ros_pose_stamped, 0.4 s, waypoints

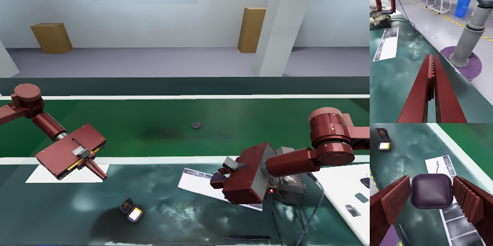R 566 -99 145, 34 55 -76, 85 -53 0, 49. L 562 252 159, -45 -76 -47, -85 52 -1, 0. Base. Camera 255 0 612, 78 1 -63, 1 -100 0
right_pose: {position: {x: 0.5655, y: -0.0990, z: 0.1449}, orientation: {x: -0.820, y: -0.458, z: -0.300, w: 0.167}}
right_gripper: {position: 0.0487}
left_pose: {position: {x: 0.5618, y: 0.2521, z: 0.1592}, orientation: {x: 0.419, y: -0.749, z: 0.255, w: 0.445}}
left_gripper: {position: 0.0000}
base: {forward: 0.0000, left: 0.0000, turn_left: 0.000}

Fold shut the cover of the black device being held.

right_pose: {position: {x: 0.5827, y: -0.1174, z: 0.1535}, orientation: {x: -0.830, y: -0.443, z: -0.301, w: 0.156}}
right_gripper: {position: 0.0057}
left_pose: {position: {x: 0.5616, y: 0.2522, z: 0.1588}, orientation: {x: 0.420, y: -0.749, z: 0.255, w: 0.445}}
